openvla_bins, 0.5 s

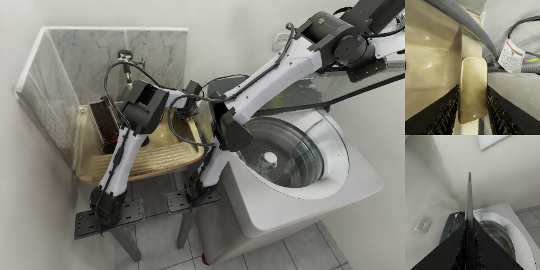R 423 -179 489, 81 -2 58, 18 96 -23, 10. L -74 -109 993, -2 10 100, 92 -39 6, 45. Camera 904, 15 -63 -76

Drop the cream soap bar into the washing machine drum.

128 128 128 128 128 128 0 118 130 79 137 144 142 89
